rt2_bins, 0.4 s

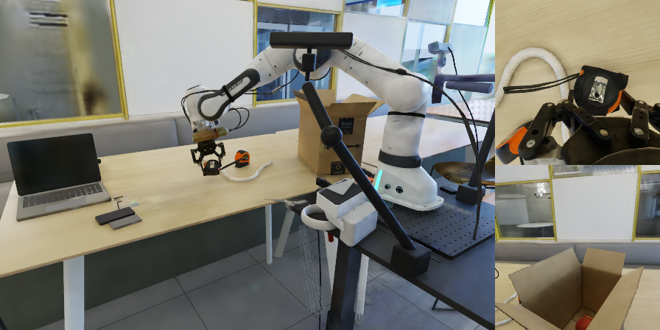R 569 426 52, -10 -15 -98, 23 96 -17, 72. Camera -585 926 496, 81 -48 -33, -51 -86 0

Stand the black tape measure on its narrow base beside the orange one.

0 160 123 133 102 76 126 159
